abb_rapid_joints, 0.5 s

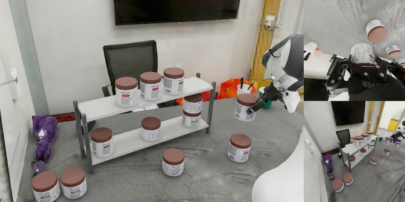R joints -38 28 3 -101 44 133 -104, 633 -316 222, 47 32 -82, -60 80 -2, 86. Camera -259 433 843, 84 -26 -48, -29 -96 0
MoveAbsJ [-37.6,28.1,3.3,-101.2,44.3,132.7,-103.7], vmax, fine, tool0;
g_MoveTo 86.2;

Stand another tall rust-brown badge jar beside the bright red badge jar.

MoveAbsJ [-42.7,38.7,2.8,-93.2,43.2,126.2,-114.1], vmax, fine, tool0;
g_MoveTo 46.4;
